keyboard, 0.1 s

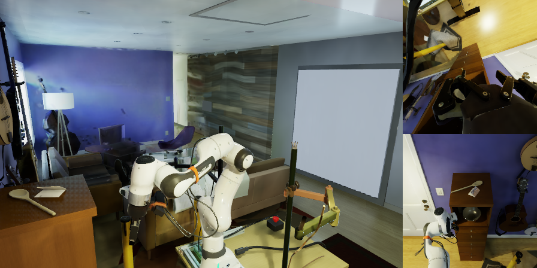R -277 647 925, -21 98 2, 15 6 -99, 87. Camera 1071, 0 23 97, 100 0 0

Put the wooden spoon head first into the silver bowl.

> a4 r26 s5 e1 j2 x1
